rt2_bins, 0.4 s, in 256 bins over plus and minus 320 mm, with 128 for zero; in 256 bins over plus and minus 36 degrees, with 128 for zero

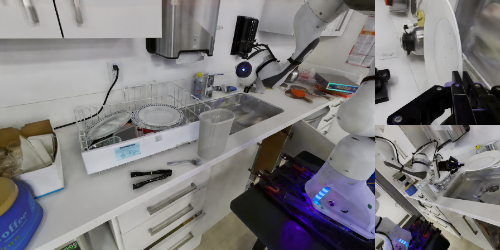R 596 -272 222, 36 -83 -43, -16 40 -90, 4. Camera -17 697 564, 66 -54 -52, -60 -80 7

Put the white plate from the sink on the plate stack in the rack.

0 128 128 129 127 128 129 255
